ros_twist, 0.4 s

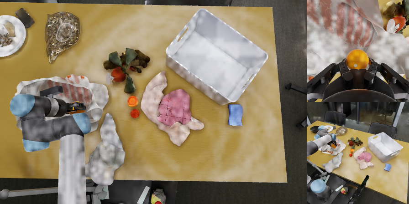R 493 263 81, 12 -29 -95, 34 -89 31, 66. Camera 420 -98 1050, 17 2 -99, 16 -99 1

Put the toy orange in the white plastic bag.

twist: {linear: {x: 0.003, y: -0.008, z: -0.048}, angular: {x: 0.00, y: 0.00, z: 0.00}}
gripper: {position: 0.026}
